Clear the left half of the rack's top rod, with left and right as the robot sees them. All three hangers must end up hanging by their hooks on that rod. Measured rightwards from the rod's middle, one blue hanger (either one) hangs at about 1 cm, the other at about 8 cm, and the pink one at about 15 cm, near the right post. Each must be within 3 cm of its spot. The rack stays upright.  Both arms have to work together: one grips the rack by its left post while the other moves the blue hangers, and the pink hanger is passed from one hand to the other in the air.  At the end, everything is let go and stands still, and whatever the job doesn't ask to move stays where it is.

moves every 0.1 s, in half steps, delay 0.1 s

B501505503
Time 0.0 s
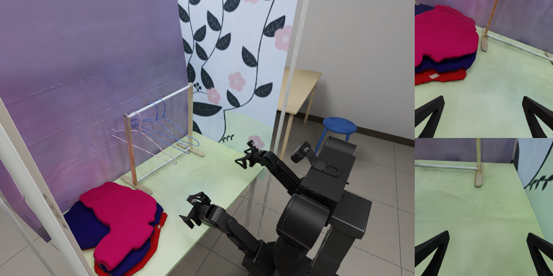C534 R548716512427538557561498579099e641740455 L477713422427536559551470581099e563742356

R500494500 B502510501
R500494500 B502514500
R500494500 B503518500
R500494500 B504519500
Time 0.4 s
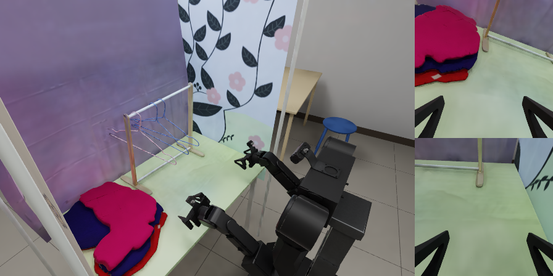C534 R546716511427538557561498579099e640740453 L476713420427536559551470581099e562742354

R500496500 B505519500
B505519500
B505519500
B504519500
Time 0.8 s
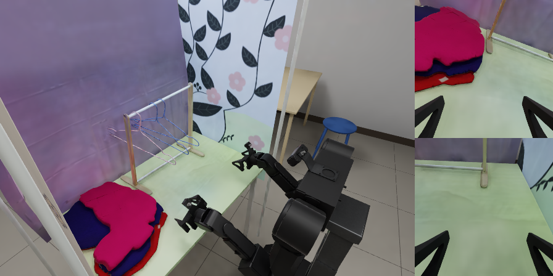C534 R543716508427538557561498579099e636740450 L472713417427536559551470581099e559742351

B504519500
B504519500
B505519500
B505519500
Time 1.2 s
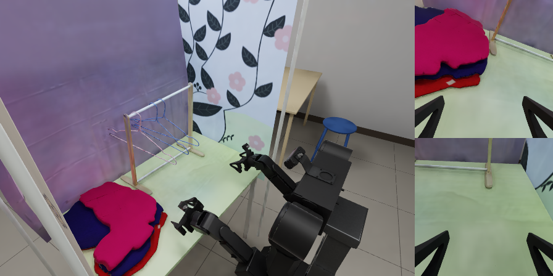C534 R539716504427538557561498579099e633740447 L469713414427536559551470581099e555742348

B505520500
B505520500
B505520500
B505519500
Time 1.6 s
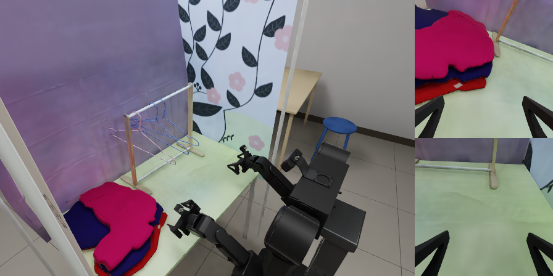C534 R536716501427538557561498579099e629740443 L465713410427536559551470581099e552742345

B504519500
B504519500
B504519500
B504519500
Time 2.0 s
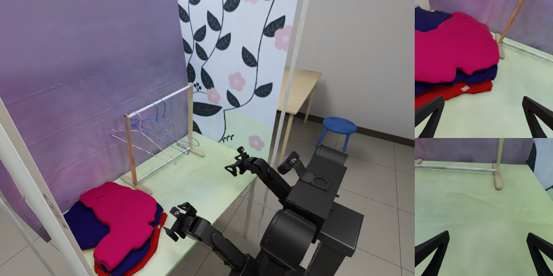C534 R532716498427538557561498579099e626740440 L462713407427536559551470581099e548742341

B505519500
B505519500
B505519500
B505519500
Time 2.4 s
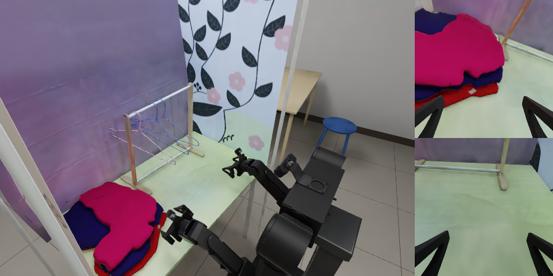C534 R529716494427538557561498579099e622740437 L458713404427536559551470581099e544742338

B505519499
B505519499
B504515500
B503510500
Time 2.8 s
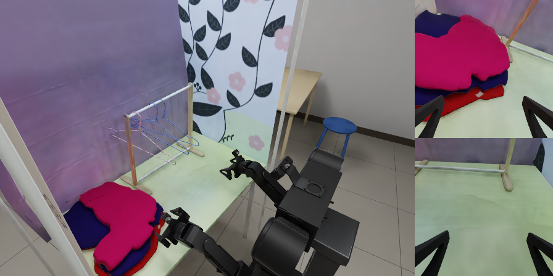C534 R525716491427538557561498579099e619740434 L454713400427536559551470581099e541742335

B502505500
hold
hold
hold
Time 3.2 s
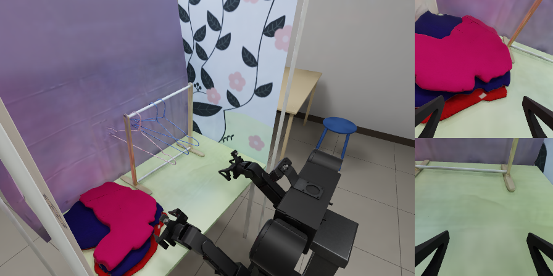C534 R524716490427538557561498579099e617740433 L453713399427536559551470581099e539742334

L499494506e494500499
L499480521504504505500e477498500
L499458544509508511500e456494499
L496436564513510517500e426488496
L500426578513514520500e405482498
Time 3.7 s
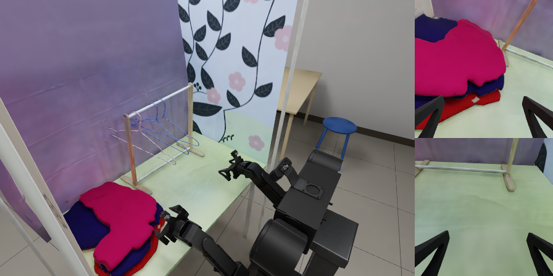C534 R524716490427538557561498579099e617740433 L454709404427530561553467579099e535741334

L510432588510518520500e394474496
L514434587511516521500e386464497
L519444584506516521500e381454496
L523460576500514520500e381446496
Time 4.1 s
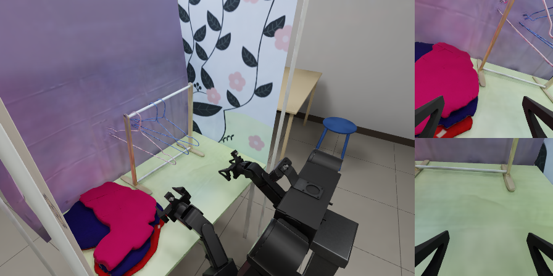C534 R524716490427538557561498579099e617740433 L456694420430513570564467570099e515736333

L522474564497510522500e382436495
L518494549491506522500e390430491
L508512534487502520500e399426490
L498520517485498519500e410424488
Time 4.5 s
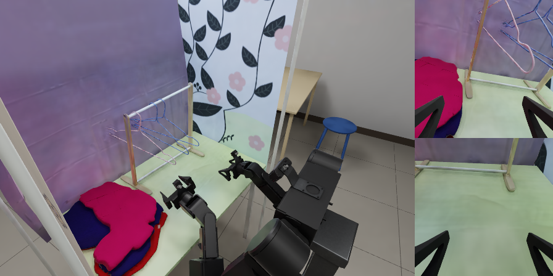C534 R524716490427538557561498579099e617740433 L460689431432503573570475567099e493724332

L488526501482496519500e421426485
L480530490483492518500e433430486
L473528481485490519500e445436484
L474526480485492517500e456446486
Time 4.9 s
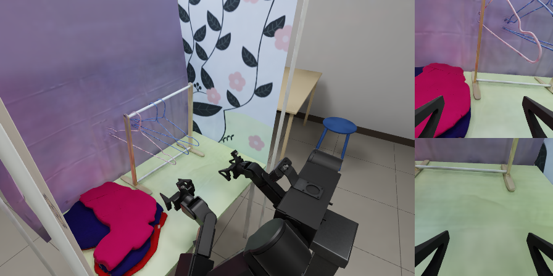C534 R524716490427538557561498579099e617740433 L459694431428501570569489572099e479711330

L473520478487492513500e469458486
L481512485490494507500e481474492
L487504493495496504500e491486495
L490500497
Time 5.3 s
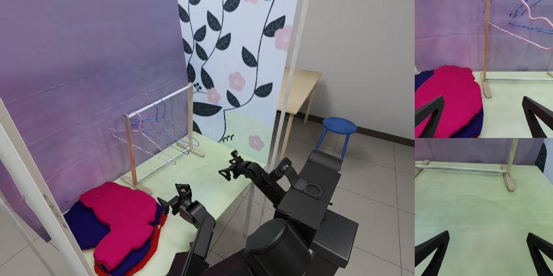C534 R524716490427538557561498579099e617740433 L456697428425500567567498575099e474705329

L489500496
L489500496
L489500496
L492500496
L496500498
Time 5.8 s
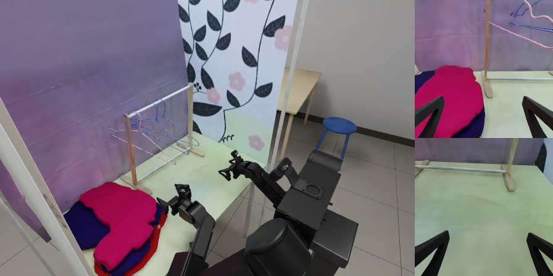C534 R524716490427538557561498579099e617740433 L455697428425500566566499575099e474704329

hold
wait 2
R494490505e493498510
R478462514504500505500e476494534
R457418526507498512500e452484569
